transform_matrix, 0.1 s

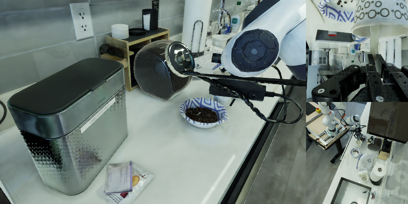R 511 59 163, 66 -65 -39, 70 72 -1, 11. Camera 78 571 401, 75 -38 -54, -45 -89 1
matrix: -0.283 0.699 0.657 0.511 0.267 0.715 -0.646 0.059 -0.921 -0.007 -0.389 0.163; gripper: 0.011

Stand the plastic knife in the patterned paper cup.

matrix: -0.269 0.706 0.656 0.517 0.267 0.709 -0.653 0.061 -0.925 -0.001 -0.379 0.165; gripper: 0.033
